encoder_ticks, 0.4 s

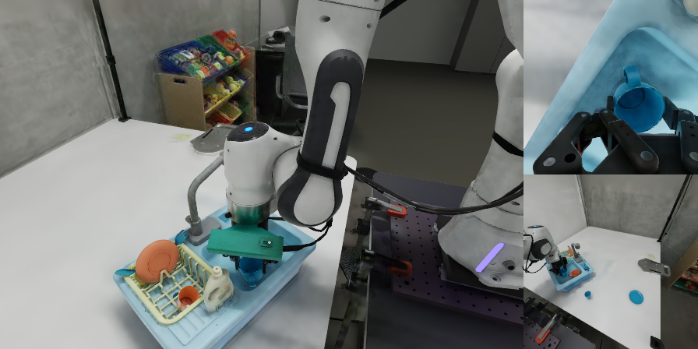R joints 11 34 3 -138 -10 171 106, 454 130 77, 0 0 -100, 99 16 0, 59. Camera 289 549 640, 26 -78 -57, -95 -32 0
2177,2436,2078,482,1933,3989,3249,59

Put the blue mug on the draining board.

2161,2340,2098,420,1943,3951,3239,19
